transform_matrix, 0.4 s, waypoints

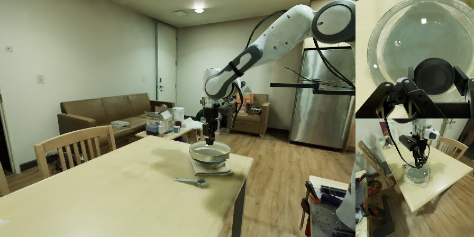R 581 -84 141, -3 -1 -100, -1 100 -1, 56. Camera 232 762 461, 53 -82 -23, -84 -55 1
matrix: -0.999 -0.009 -0.034 0.581 -0.009 1.000 -0.011 -0.084 0.035 -0.011 -0.999 0.141; gripper: 0.056

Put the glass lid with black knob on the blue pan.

matrix: -1.000 -0.006 -0.001 0.586 -0.006 1.000 0.006 -0.081 0.001 0.006 -1.000 0.138; gripper: 0.087
